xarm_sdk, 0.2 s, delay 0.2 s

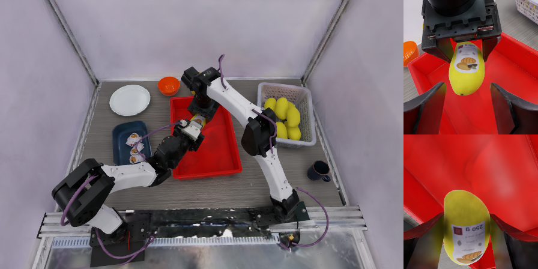R 400 -44 145, 28 -9 -96, -56 -82 -9, 53. L 322 -3 180, 83 -55 -10, -56 -79 -26, 58. Camera -162 21 923, 52 -6 -85, -11 -99 0
right.set_servo_cartesian([400.0, -43.9, 145.3, -174.9, -16.3, -35.9])
right.set_gripper_position(512)
left.set_servo_cartesian([322.2, -2.8, 180.3, -110.0, -73.7, -104.5])
left.set_gripper_position(555)

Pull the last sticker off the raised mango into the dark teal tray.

right.set_servo_cartesian([399.5, -45.1, 149.6, -174.6, -16.6, -36.0])
right.set_gripper_position(129)
left.set_servo_cartesian([323.8, -2.8, 182.7, -108.0, -73.7, -106.1])
left.set_gripper_position(560)
